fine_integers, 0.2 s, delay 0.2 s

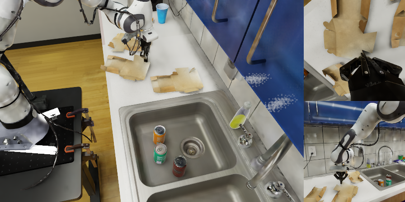R 582 341 49, 3 0 -100, 46 89 1, 2. Camera 407 -573 789, 14 62 -77, 97 -22 0
58226,34144,4880,7340,30277,98,231

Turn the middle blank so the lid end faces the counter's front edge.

59981,38206,3334,2334,31326,24,50
